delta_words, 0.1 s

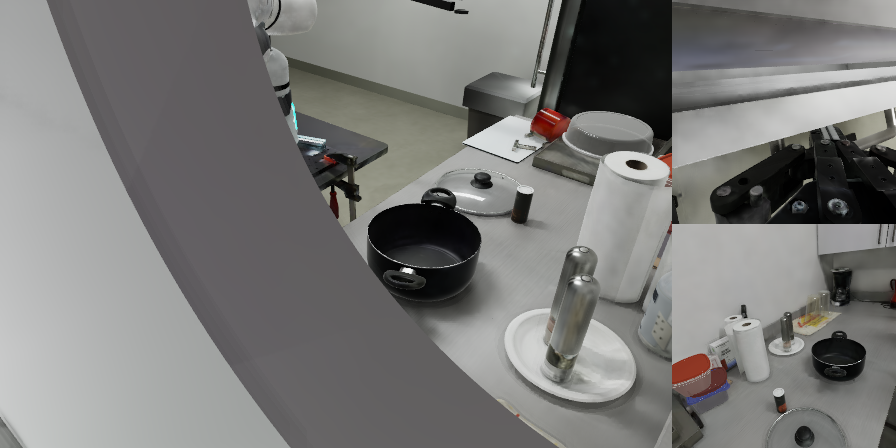R -524 869 1005, -65 75 11, -48 -52 70, 0. Camera 781, 0 56 83, 100 0 0

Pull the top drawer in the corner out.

R right 29 up 1 away 31 tipaway 4 cw 1 tipright 7
